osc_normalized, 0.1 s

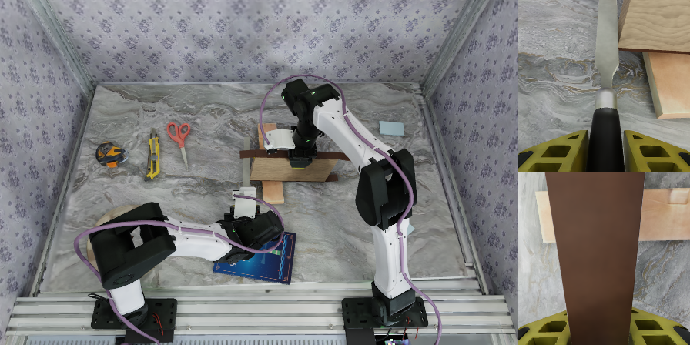R 377 -99 126, 0 13 -99, 100 5 1, 22. L 266 37 50, 81 0 -59, 0 -100 1, 21. Camera -144 3 971, 49 0 -87, 0 -100 0

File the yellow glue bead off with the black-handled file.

[0.000, 0.000, 0.000, 0.000, 0.000, 0.000, 1.00, 0.024, -0.023, 0.005, 0.002, 0.001, 0.006, 1.00]
